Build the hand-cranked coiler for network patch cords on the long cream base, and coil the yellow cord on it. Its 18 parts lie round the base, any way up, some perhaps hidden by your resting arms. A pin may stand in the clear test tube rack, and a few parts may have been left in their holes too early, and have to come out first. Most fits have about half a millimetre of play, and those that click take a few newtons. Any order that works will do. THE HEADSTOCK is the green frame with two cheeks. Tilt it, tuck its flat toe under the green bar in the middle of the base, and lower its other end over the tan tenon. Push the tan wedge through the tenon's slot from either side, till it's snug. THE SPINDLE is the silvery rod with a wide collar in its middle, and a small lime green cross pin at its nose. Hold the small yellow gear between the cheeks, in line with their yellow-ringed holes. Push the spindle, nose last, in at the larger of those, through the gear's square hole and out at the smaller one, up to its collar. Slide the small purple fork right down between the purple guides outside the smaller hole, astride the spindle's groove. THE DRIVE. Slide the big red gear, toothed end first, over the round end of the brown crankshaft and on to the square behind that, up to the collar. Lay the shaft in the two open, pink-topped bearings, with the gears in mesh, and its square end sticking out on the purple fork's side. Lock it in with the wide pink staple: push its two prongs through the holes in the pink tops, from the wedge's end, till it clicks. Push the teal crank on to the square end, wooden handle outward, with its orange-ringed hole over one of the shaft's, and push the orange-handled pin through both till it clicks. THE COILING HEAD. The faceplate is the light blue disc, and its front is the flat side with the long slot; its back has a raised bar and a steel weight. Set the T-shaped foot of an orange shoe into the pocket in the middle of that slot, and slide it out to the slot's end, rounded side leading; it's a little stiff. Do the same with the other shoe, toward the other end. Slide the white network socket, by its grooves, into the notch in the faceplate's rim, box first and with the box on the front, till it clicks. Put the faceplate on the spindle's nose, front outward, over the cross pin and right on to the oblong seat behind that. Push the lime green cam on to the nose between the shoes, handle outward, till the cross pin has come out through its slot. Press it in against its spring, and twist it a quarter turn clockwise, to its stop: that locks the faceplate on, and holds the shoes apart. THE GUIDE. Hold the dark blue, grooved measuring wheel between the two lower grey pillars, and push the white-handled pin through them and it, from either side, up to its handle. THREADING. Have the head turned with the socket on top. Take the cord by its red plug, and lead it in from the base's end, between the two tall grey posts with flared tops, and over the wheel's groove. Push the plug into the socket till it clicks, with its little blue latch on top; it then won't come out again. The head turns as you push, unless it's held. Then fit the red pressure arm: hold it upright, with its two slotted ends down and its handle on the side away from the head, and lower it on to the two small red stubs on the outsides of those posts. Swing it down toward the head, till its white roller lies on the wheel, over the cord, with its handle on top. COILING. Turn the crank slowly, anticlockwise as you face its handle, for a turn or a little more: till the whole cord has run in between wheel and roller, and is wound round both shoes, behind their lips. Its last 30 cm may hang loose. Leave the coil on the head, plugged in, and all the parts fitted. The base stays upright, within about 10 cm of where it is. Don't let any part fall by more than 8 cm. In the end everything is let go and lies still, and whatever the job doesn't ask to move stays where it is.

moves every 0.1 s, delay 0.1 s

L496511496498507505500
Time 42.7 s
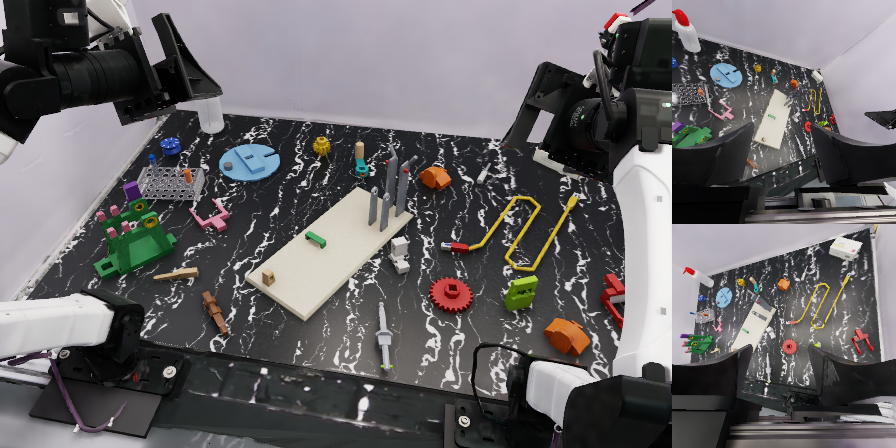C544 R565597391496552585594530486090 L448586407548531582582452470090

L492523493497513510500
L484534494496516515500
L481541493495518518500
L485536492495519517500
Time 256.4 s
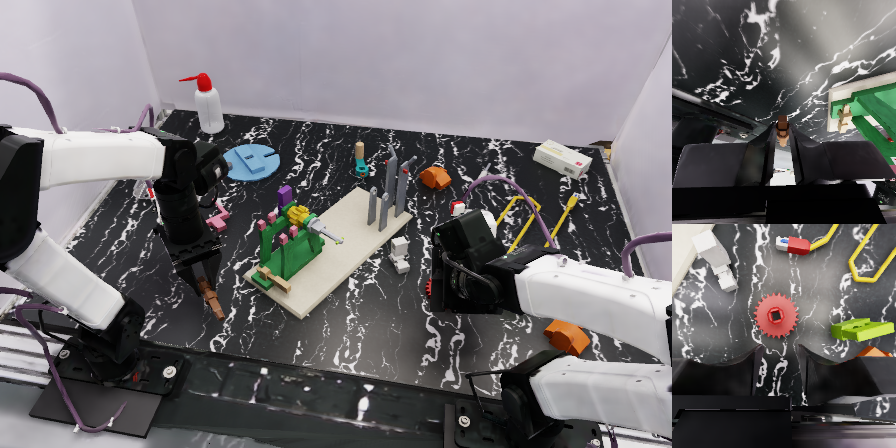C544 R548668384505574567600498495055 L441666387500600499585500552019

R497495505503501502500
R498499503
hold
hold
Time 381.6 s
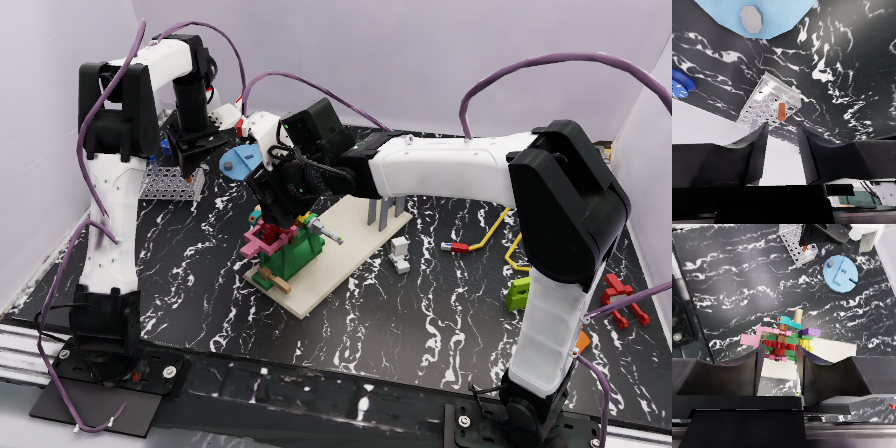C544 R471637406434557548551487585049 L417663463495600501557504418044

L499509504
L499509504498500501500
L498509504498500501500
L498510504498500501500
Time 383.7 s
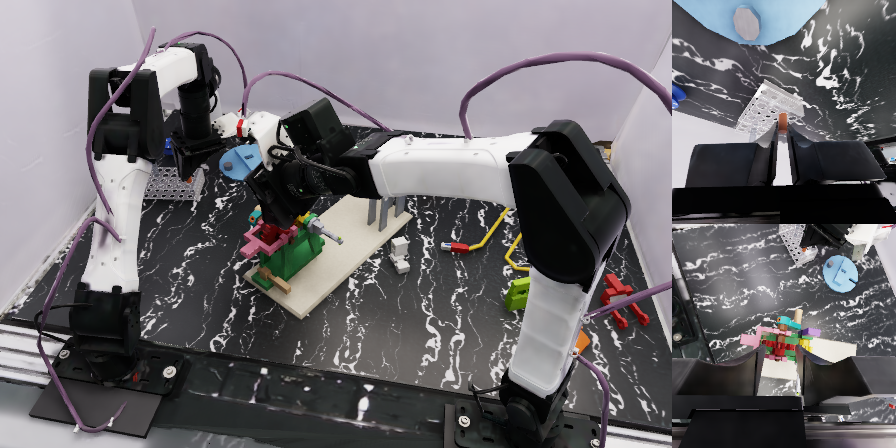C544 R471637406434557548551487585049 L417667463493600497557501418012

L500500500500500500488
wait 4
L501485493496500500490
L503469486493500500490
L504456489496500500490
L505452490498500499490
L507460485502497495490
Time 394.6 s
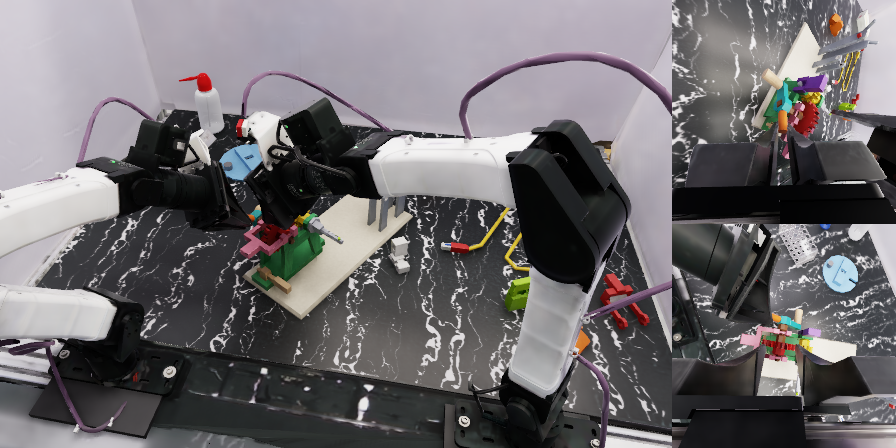C544 R471637406434557548551487585049 L458649411554563556580441490013

L502504503
L501503502
L501503502
L501503502
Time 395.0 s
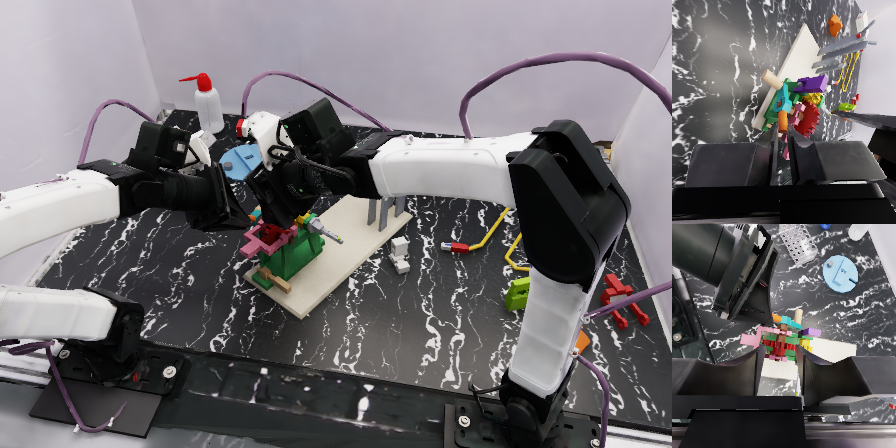C544 R471637406434557548551487585049 L458650411554562557580441489013

L501503502
L501503502
L501502502
L501502502
L501502502
L501502502
L501502502
L501502502
L501501501500500500522
L500501500500500500522
L500501500500500500520
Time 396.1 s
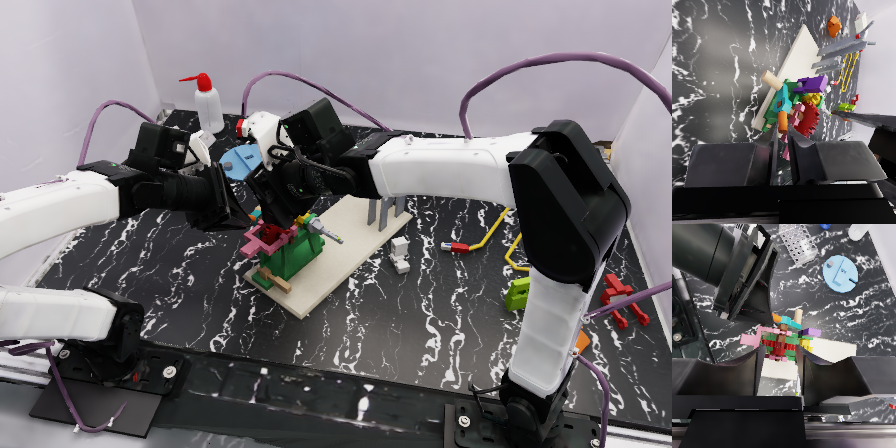C544 R471637406434557548551487585049 L458649411554561558579440488022

L498502497
L498503496
L497504496497500501500
L497504496497500501500
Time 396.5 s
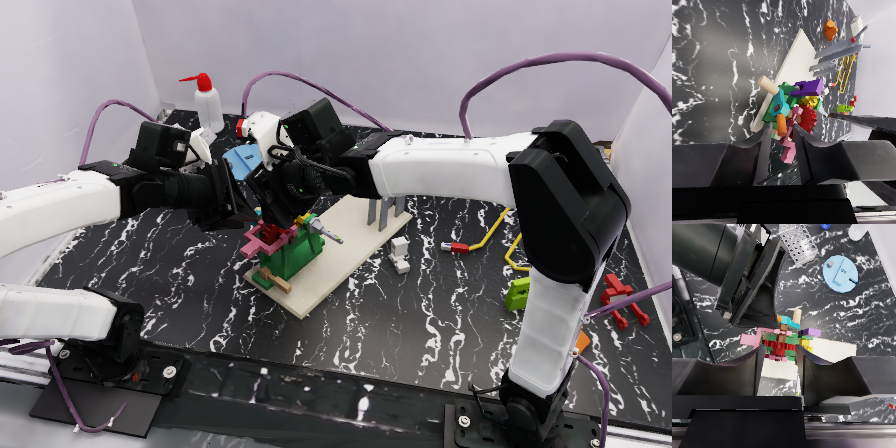C544 R471637406434557548551487585049 L459649412555560559579440487033

L497504495497500501500
L498504495497500502500
L498504495497500502500
L498504496
L498502497
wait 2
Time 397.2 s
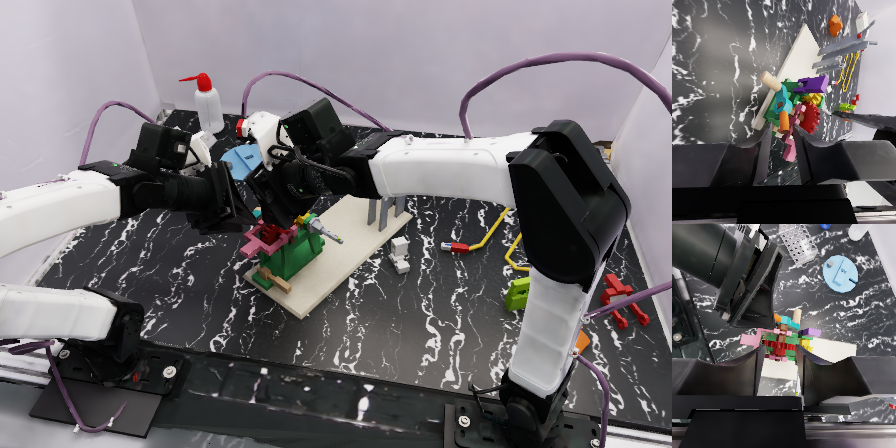C544 R471637406434557548551487585049 L458650411554562557580441489033

L500498501
L501497502
L501497502
L501497502
L501497502
L501497502
L501497502
R510497494499499499500 L493491493500500501500
R521493488498499498500 L484486484498500502500
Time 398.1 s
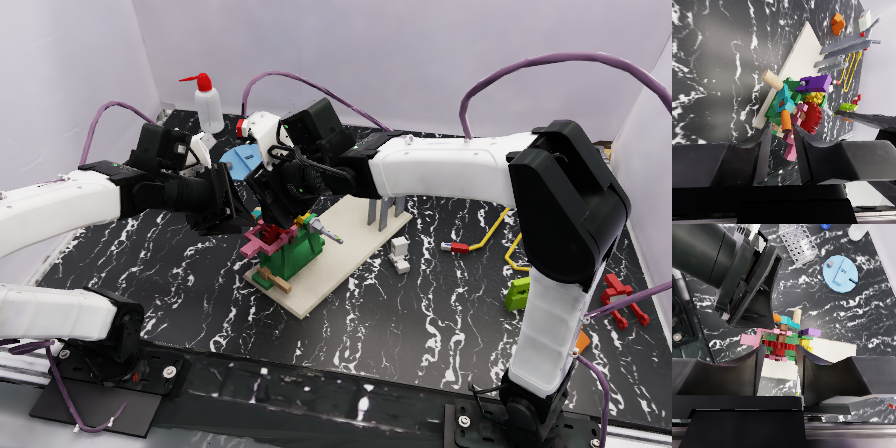C544 R471637406434557548551487585049 L458651411553563557580441490033

R530487483498499498500 L480478496501496504500
R537482480 L479474513505492507500
R533483481 L483480522505492508500
R526490484 L486490532505490510500
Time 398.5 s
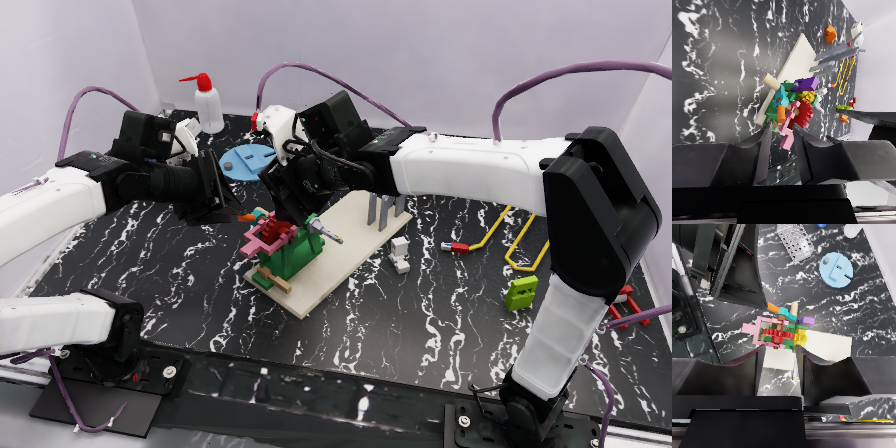C544 R479630403433556549552487585049 L454641412549560563582443490033

R520498487498498498500 L488497540504489511500
R518503489497498497500 L489498547506487512500
R515504490497498497500 L492494542507489509500
R511502492498499498500 L493492545509489509529
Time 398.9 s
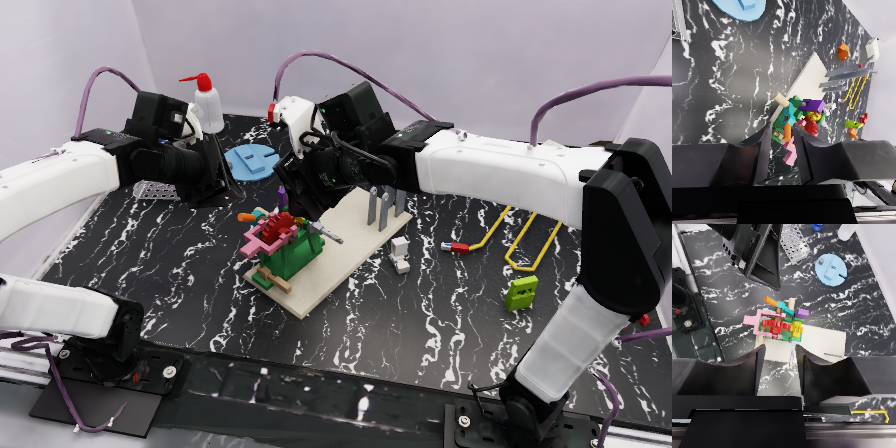C544 R483627401434556549552487585049 L451643422535566566588453500033

R507502494 L494489548511489510529
R505503495 L495491553510488511520
R505504495 L495496554510488512500
R504504495 L494498553510487512500
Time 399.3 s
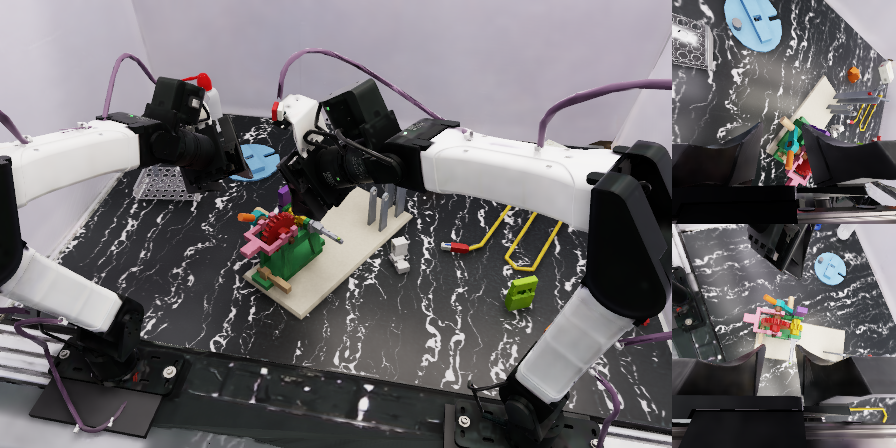C544 R483627401433556549552487585049 L450643433524565572591460506062

R504504496 L494498553510487512500
R504504496 L495499553510487512500
R504503496 L495500553511486512500
R504503496 L495502551511486512500
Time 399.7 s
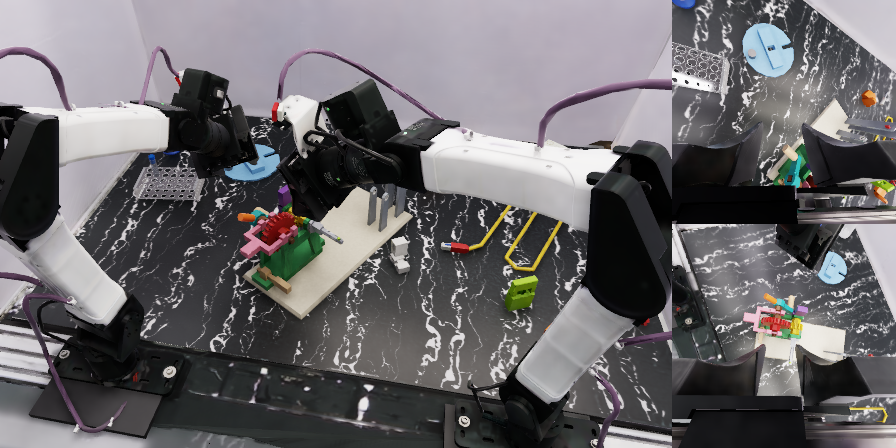C544 R484627400434557549551487585049 L450645447508564577594470515062

R503502497 L494505550510485513500
R502502498 L494507550510485513500
R501501499 L494507547510486513500
L494511544510485513500
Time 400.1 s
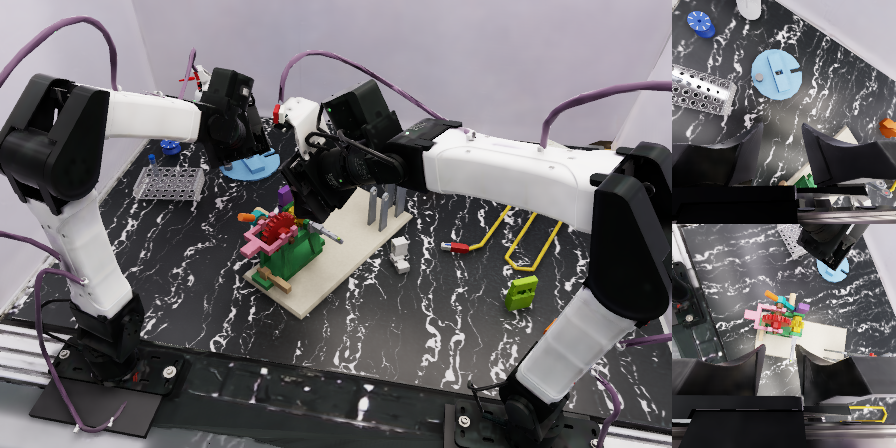C544 R484628400434558548551488585049 L450651463489558580595481526062

L493514542510484514500
L494513538510485513500
L494518534510485513500
L493518530509486512500
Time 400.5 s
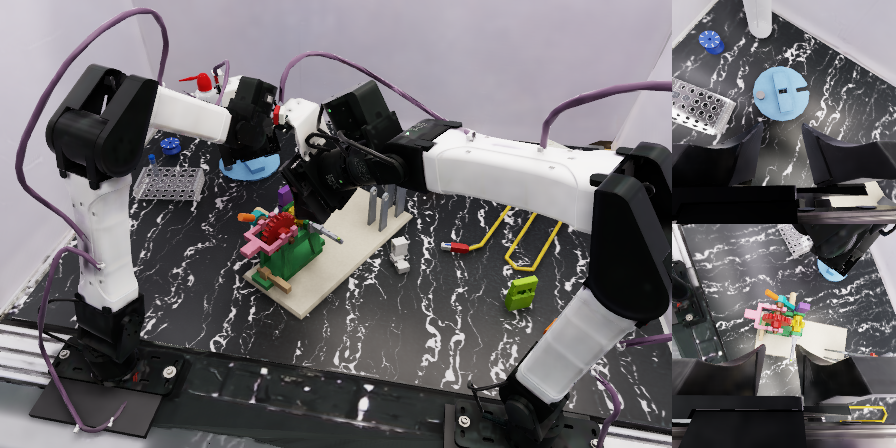C544 R484628399434558548550488585049 L449658474473552581593491537062

L494516527509487511500
L494511521507489509500
L495508514506491508500
L497506510504494506500
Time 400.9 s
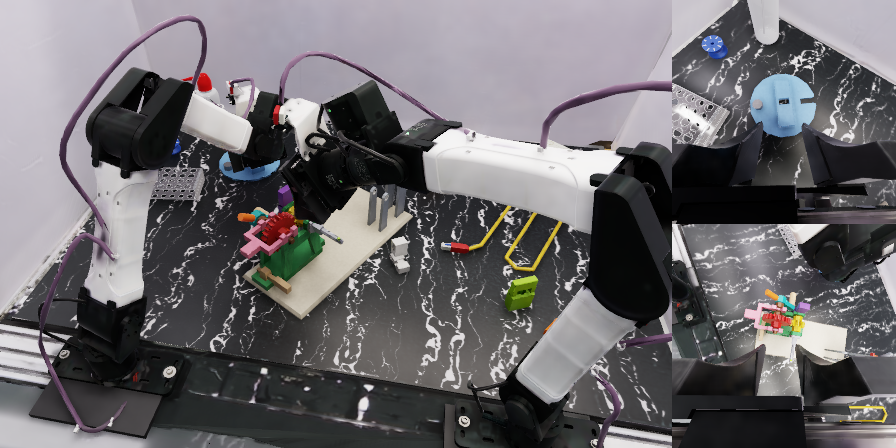C544 R484628399434558548550488585049 L449665480462545581589496545062

L498507508503495505500
L498509506501496505500
L498510505501496505500
L498509505501497505500
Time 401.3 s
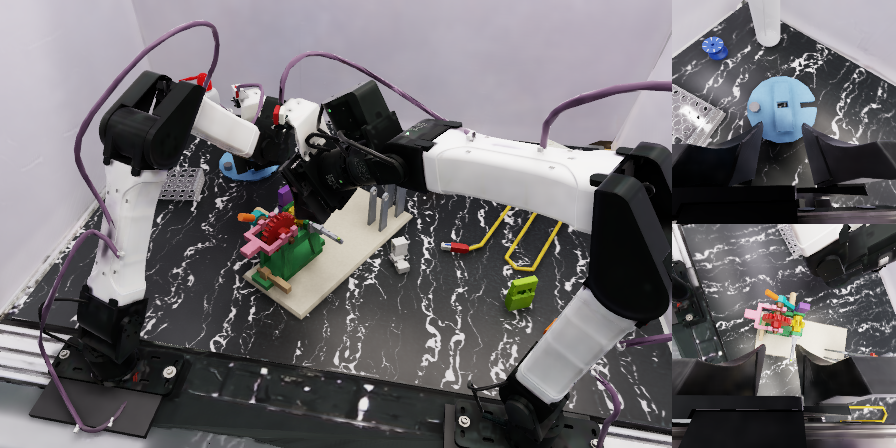C544 R484628399434558548550488585049 L450668482459543580588498547062

L498508504501497504500
L498508504500497504500
L498506504500497504500
L498504503500498504500
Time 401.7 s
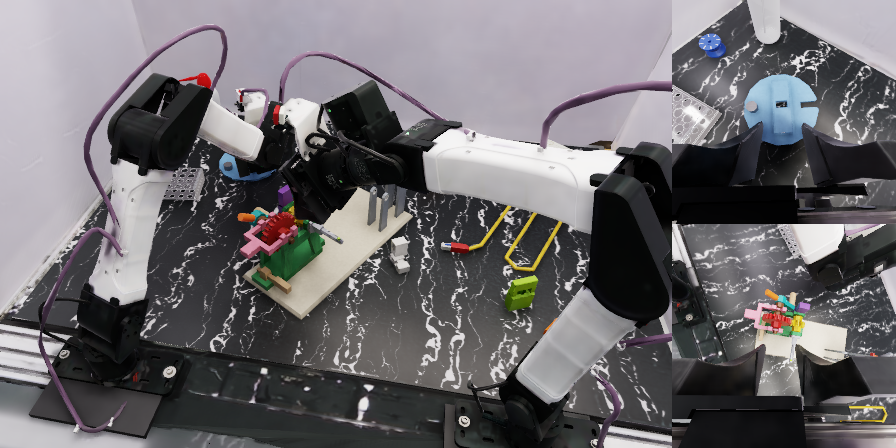C544 R484628399434558548550488585049 L450670483457542580588499548062

L496504500500498503500
L496503499500498503500
L496503499500498503500
L496503499500498503500
L496503499500498503500
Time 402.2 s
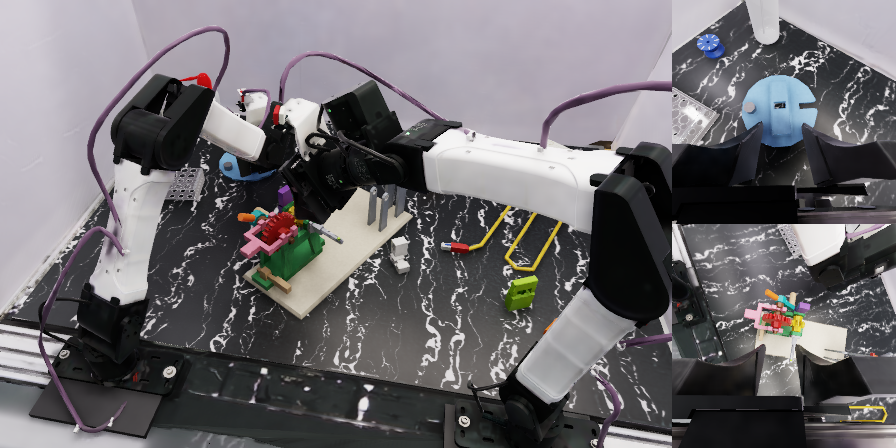C544 R484628399434558548550488585049 L450670484457542580588499548062

L496503499500499503500
L497502499
L498501499
L499501499
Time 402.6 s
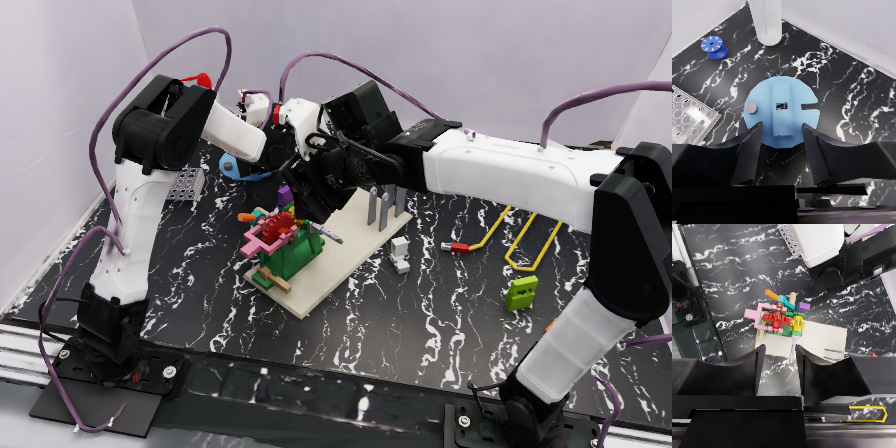C544 R484628399434558548550488585049 L449670484455541580587501549062

L499502499
L499503498
L500503498
L500503498
L500503498
L499503498
L499503498
L496505505500499500500
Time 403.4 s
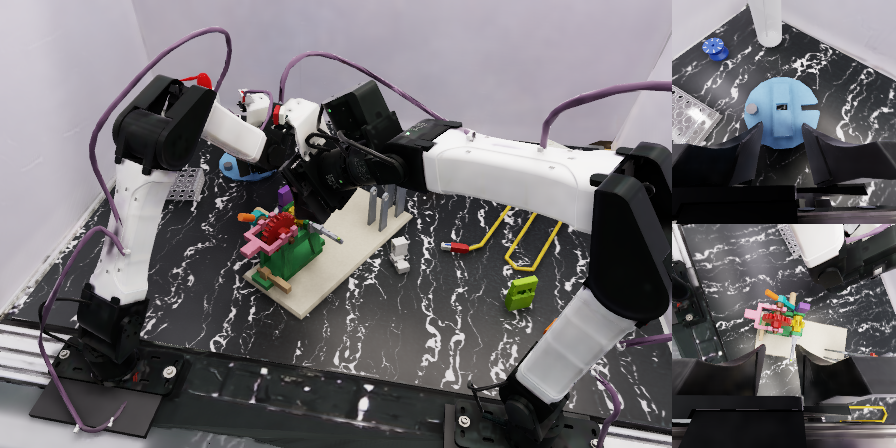C544 R484628399434558548550488585049 L449670484455540580587501549062

L494505512502498499500
L494504513
L493501515502498499500
L491496518503498499500
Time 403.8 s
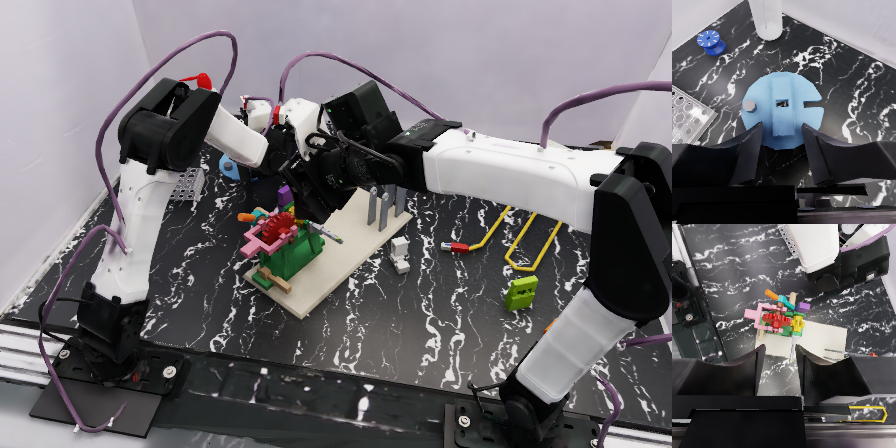C544 R484628399434558548550488585049 L449674484454540579587502549062

L490497518502497499500
L491497515502498499500
L491498513
L491500513500498499500
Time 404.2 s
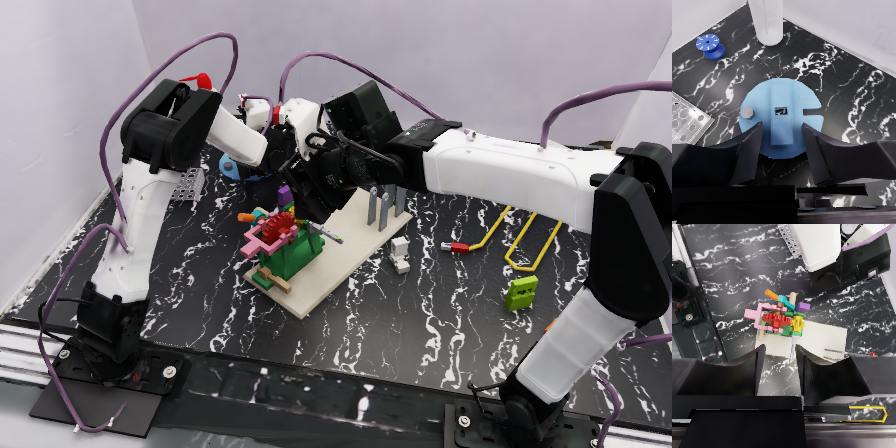C544 R484628399434558548550488585049 L448674487453539579586501551062

L490501514
L490502515500497499500
L490502512
L492502509
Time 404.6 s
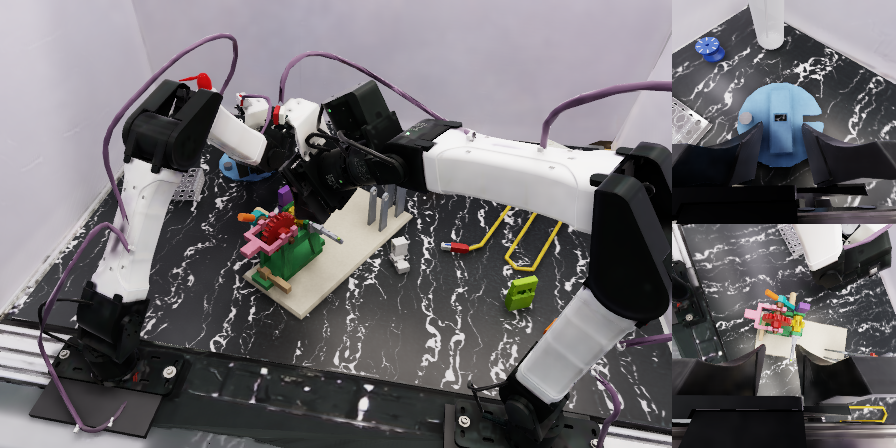C544 R484628399434558548550488585049 L447674489452538579585500552062

L492502506
L493502505
L493502505
L494502504
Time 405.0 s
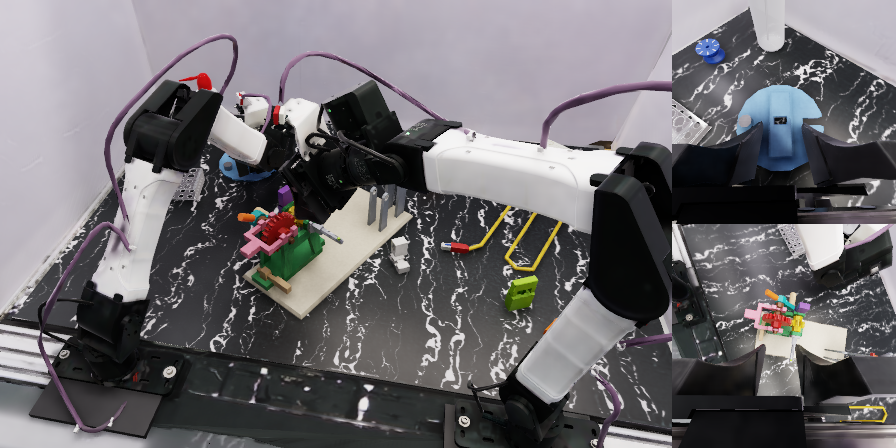C544 R484628399434558548550488585049 L446674490451538579585500553062

L497502502
L500502500
L503502499
L503502499
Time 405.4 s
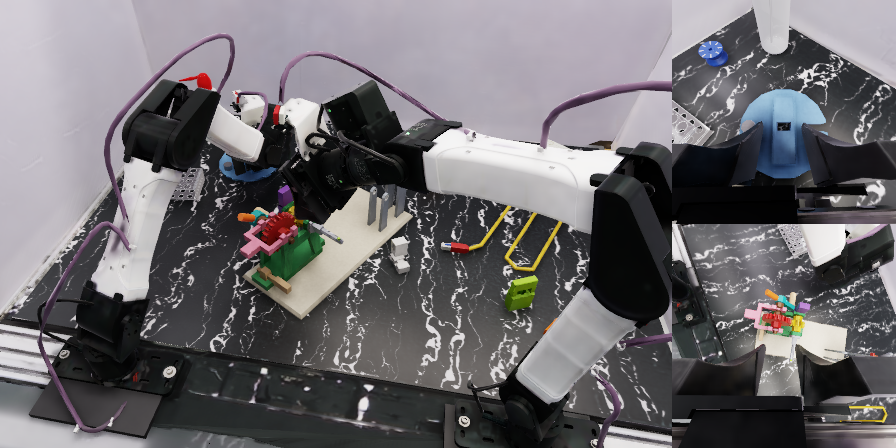C544 R484628399434558548550488585049 L444674491450538578584500554062

L503502499
L503502499
L503502499
L502502499
L502502499
L501502499
L502501499
L502501499499501500460
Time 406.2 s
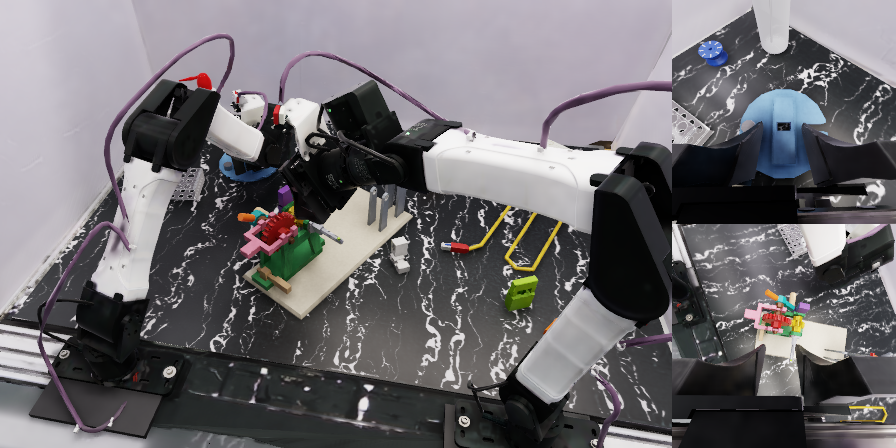C544 R484628399434558548550488585049 L444674491450538578584500554062

L502501499499501500460
L501501499499500500460
L500501498500500501469
L500501498500500501469
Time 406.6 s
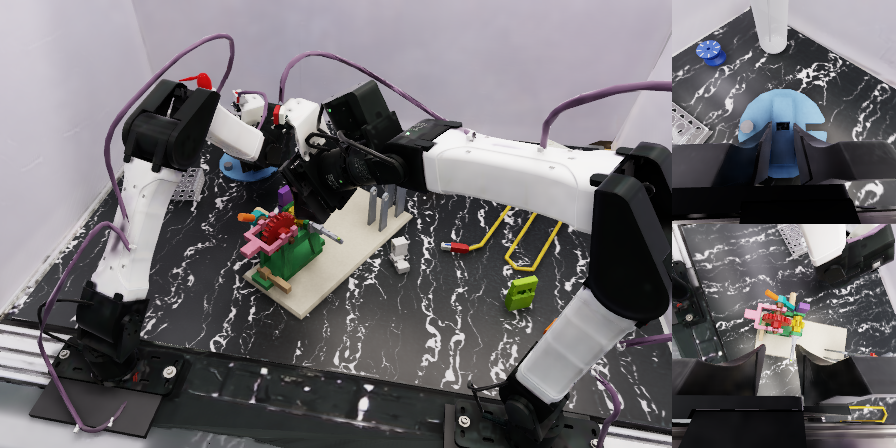C544 R484628399434558548550488585049 L445674491451539578585500553032

L499501499500500501469
L499501499
L499501499
L500502499
L499502499
L499502499
L499502499
hold
L499502499
hold
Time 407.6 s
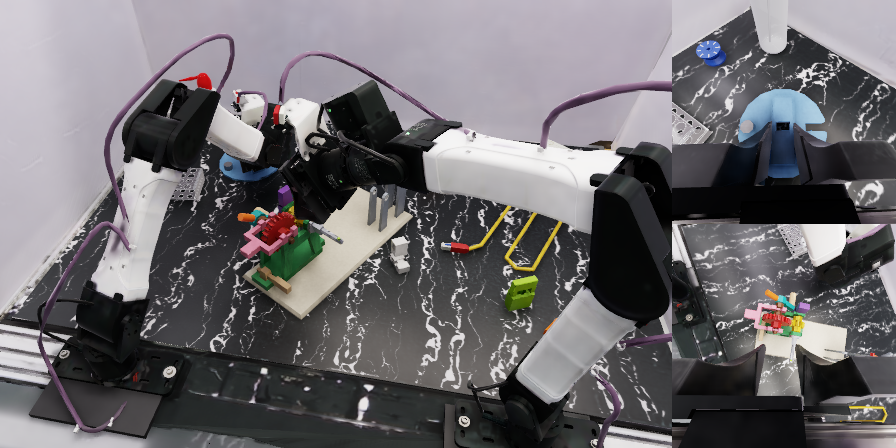C544 R484628399434558548550488585049 L445674491451538578585500553032

hold
L499502499
hold
hold
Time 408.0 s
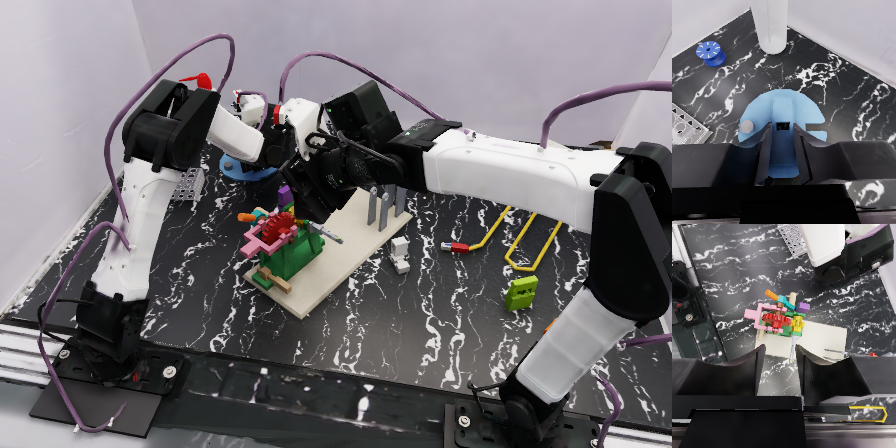C544 R484628399434558548550488585049 L445674492451538578585500553032

R515499503498506499540 L499495497498500500490
R530497506496512498540 L498488496497500501490
R538496506495515498529 L498485495496500501490
R546498504494518498500 L498477495497500501490
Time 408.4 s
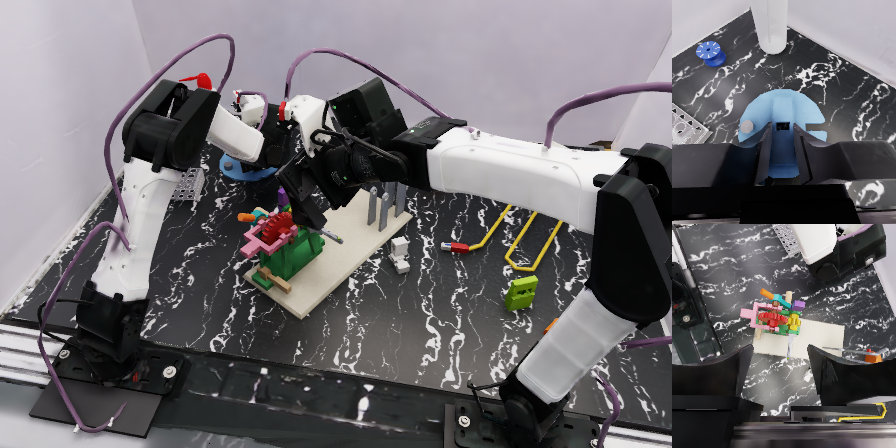C544 R490626402437558552556488582089 L445674491451538578585500553032

R548501501494520498500 L498469496497500501490
R544507500493519498500 L499465497
R546513499492520498500 L499458499
R548516499491520498500 L500452502
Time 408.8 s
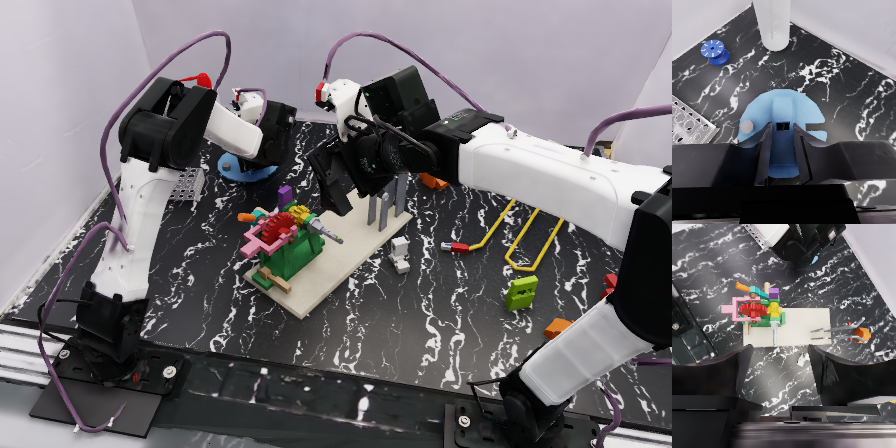C544 R502623404446558561570490571089 L444673489451542576585504553032

R544517498492519498500 L500449504
R546517497492520498500 L502443508505499499490
R546517496492520499500 L503436510508499498490
R544517496492519499500 L504433513510499497490
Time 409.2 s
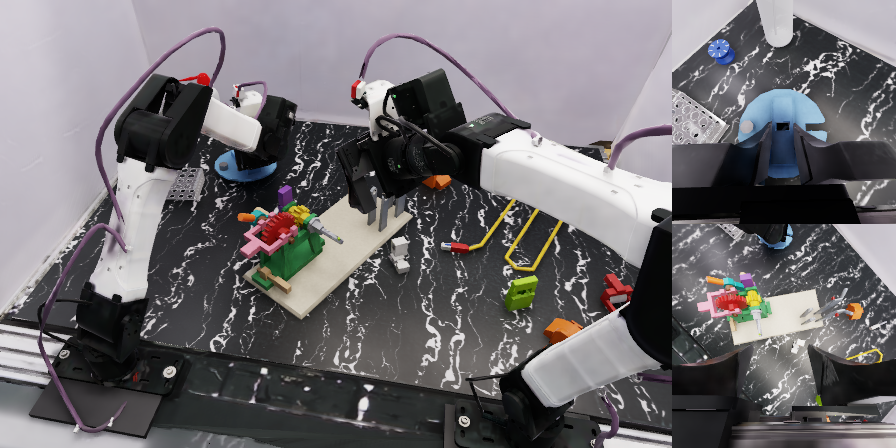C544 R514625405458560568582493557089 L443672487450546573585510552032

R546519494492520499500 L504434515513499496490
R545520491493520499500 L505434518515498495490
R541520489493518499500 L505437519516498494490
R543520487493520499500 L505439518516498494490
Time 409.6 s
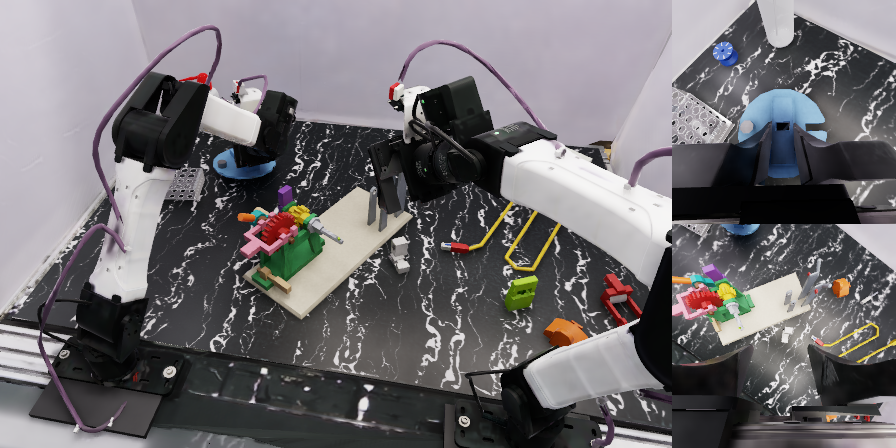C544 R528628405471562572591496541089 L443670486450547573585512551032

R543520487493521499500 L505440518515498494490
R539520487493519499500 L505440518515498494490
R541522485492521499500 L505440518516498494490
R542523483493522499500 L504443516515498495490
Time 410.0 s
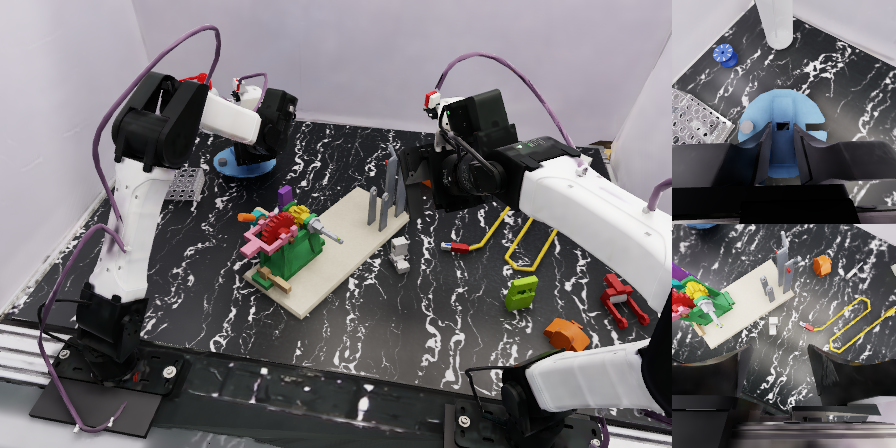C544 R537631404482564575597497526089 L443668487450546573585510551032

R538522483493519499500 L503455511512498496490
R540523480493521500500 L501473507508498498490
R540522479493522500500 L498493503503498500490
R535521480493519500500 L497506499
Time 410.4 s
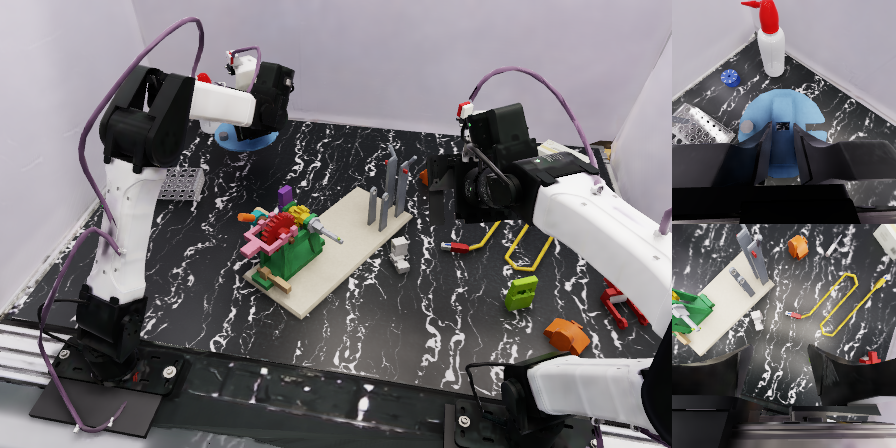C544 R550635400497565576600499505089 L445653492452539579585498553032

R536523477493520500500 L497509498
R538524475494522500500 L498509498
R533523477494520499500 L499510499
R534524473494521499500 L499509499
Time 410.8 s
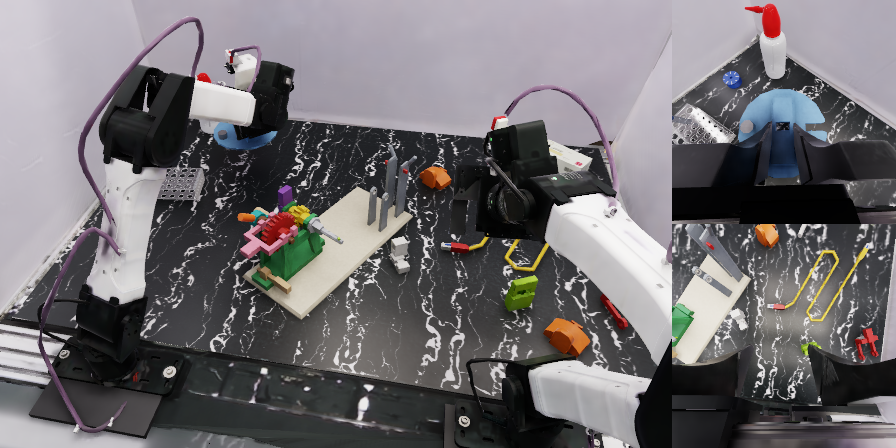C544 R560639395511566574599500486089 L445653492451539578585499553032

R533525472494523500500 L500509499
R529524474493520500500 L500509499
R531526471493522500500 L500509499
R531526470494523500500 L500509499
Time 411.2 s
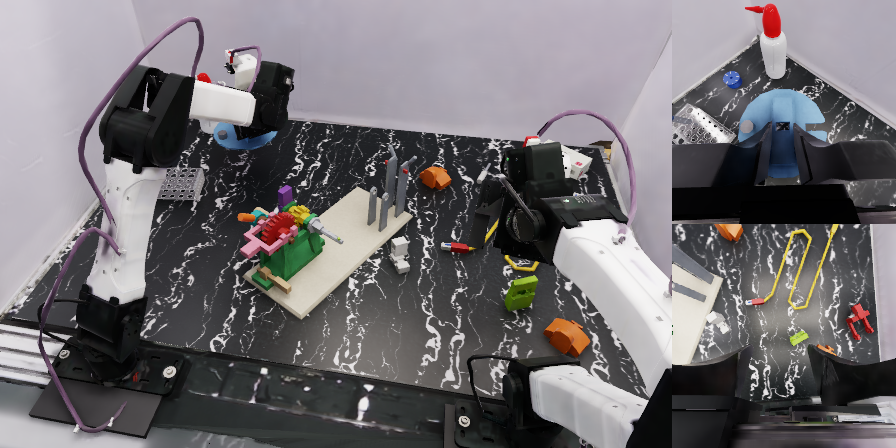C544 R568643390523567571595502468089 L445653491451539578585499553032

R526525472494519499500 L500507499
R528526470495521500500 L500504499
R529527470495522500500
R526525474495519500500
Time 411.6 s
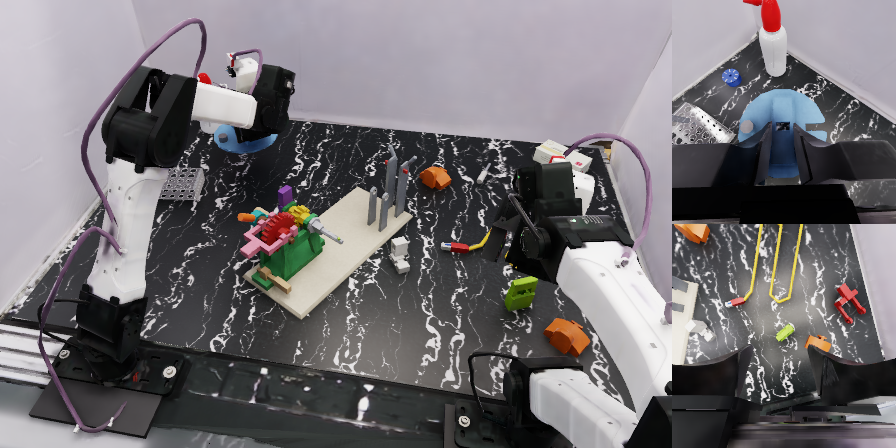C544 R576648383535567566587503451089 L445655491451539578585500553032

R525528472495520500500
R523531472495519500500
R522531472495519500500
R519531473495516499500
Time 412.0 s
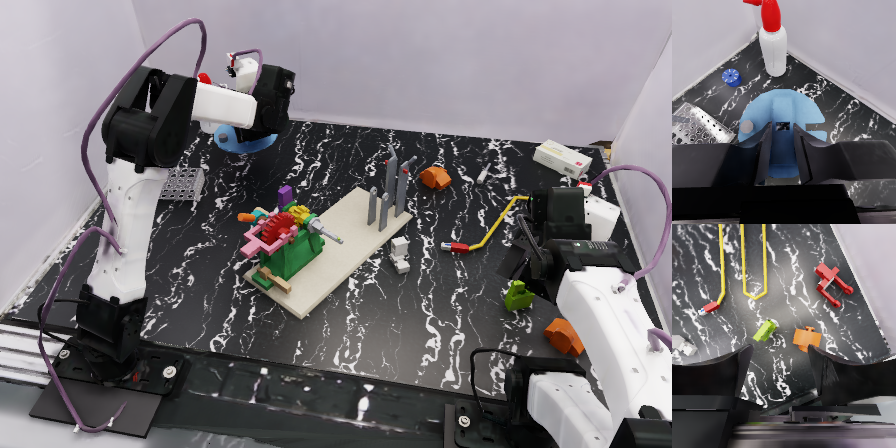C544 R582655377544568559578503438089 L445655491451539578585500553032

R512525477496512499500
R509524479496510499500
R508523480495509499500
R507519483495508499500
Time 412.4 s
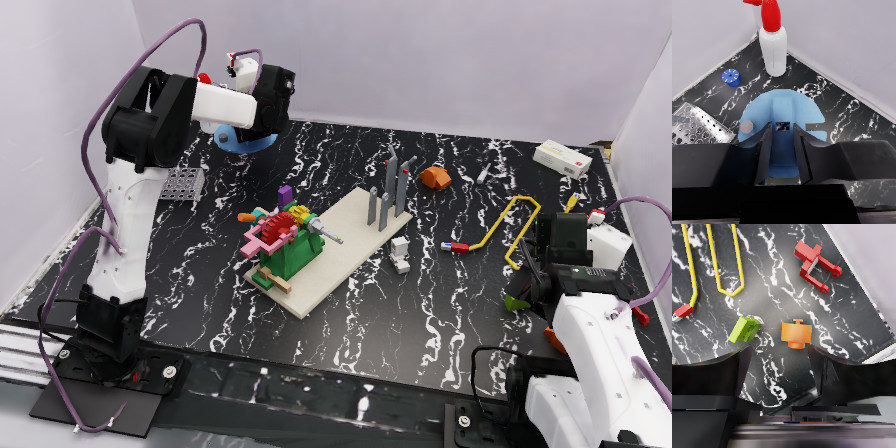C544 R585661372549568554572503430089 L445655491451539578585500553032

R505516485496506499500
R504514486496504499500
R503513486496503499500
R502514485496502499500
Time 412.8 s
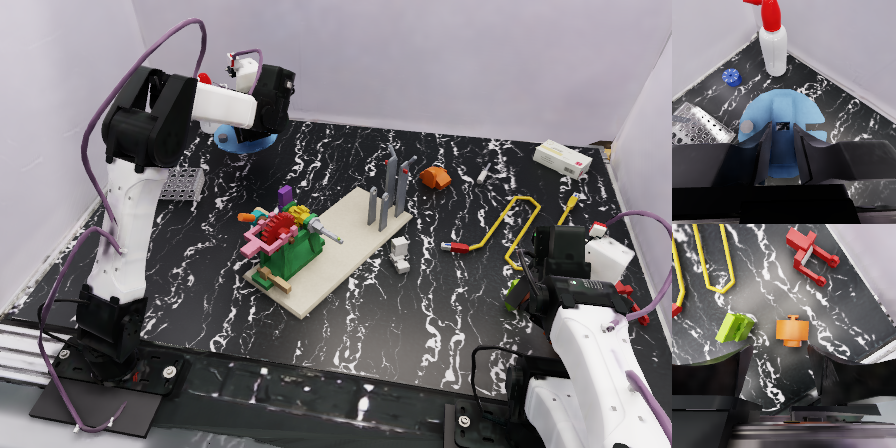C544 R586664370551568553569504428089 L444655491451539578585500553032

R501515485495502499500
R500516484494501500500
R500515484493501500500
R501513485493502500500
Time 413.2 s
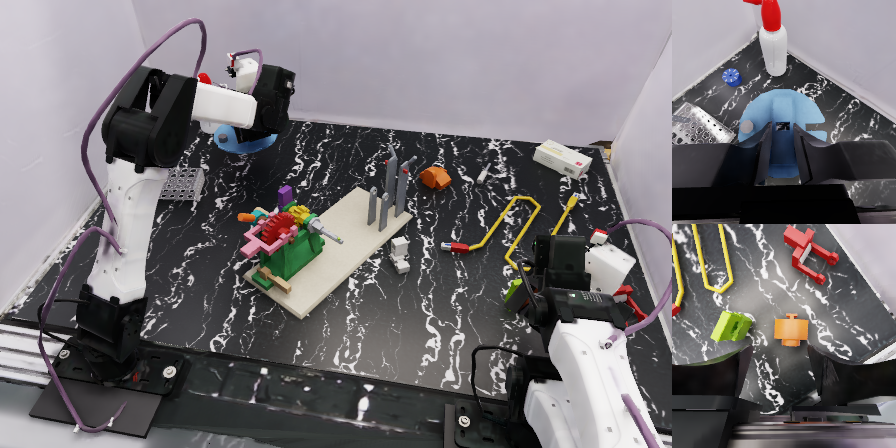C544 R586666369551567554569505428089 L444655491451539578585500553032

R500511487493501500500
R500511488492501500500
R500511488492501500500
R501511488492501500500
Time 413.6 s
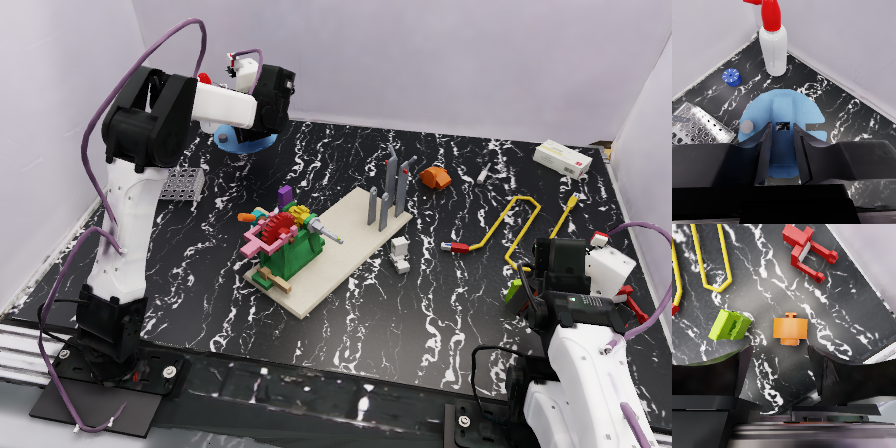C544 R586666368551567554569505428089 L444655491451539578585500553032

R501510489493502500500
R501508491494501500500
R501504495497501499500
R501501498
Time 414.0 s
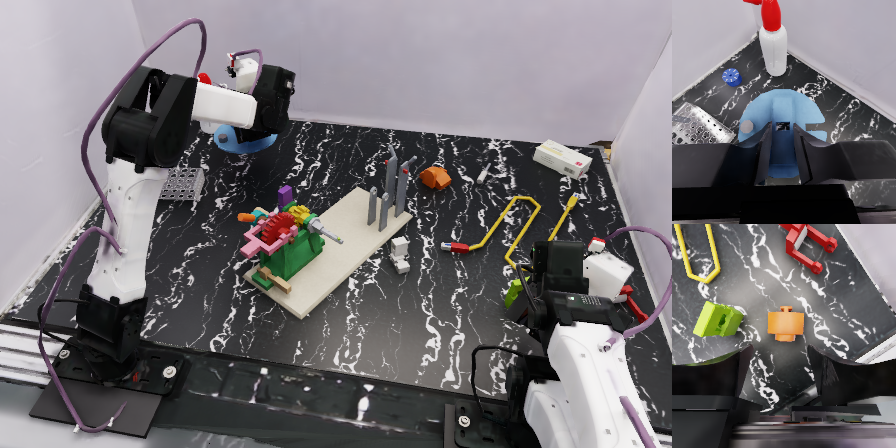C544 R586669366551570549569501427089 L444655491451540578585501553032

hold
hold
R500498502
R499499502
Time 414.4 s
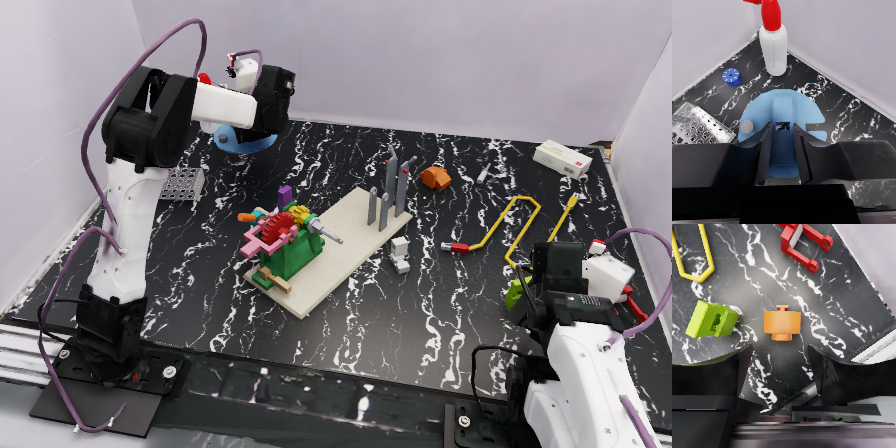C544 R586669365553570548568500426089 L444655491451540578585501553032

R499499502
R499499502
hold
hold
